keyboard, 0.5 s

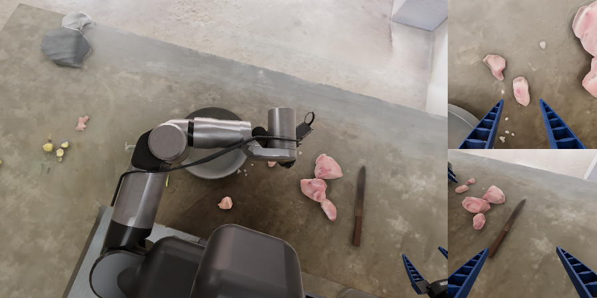R 544 772 -66, -15 60 78, 98 1 19, 101. L 177 859 241, 17 98 14, 64 0 -77, 54. Camera 931, 0 96 29, 100 0 0

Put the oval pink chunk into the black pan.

R> x1 L> a1 f44 s1 x1
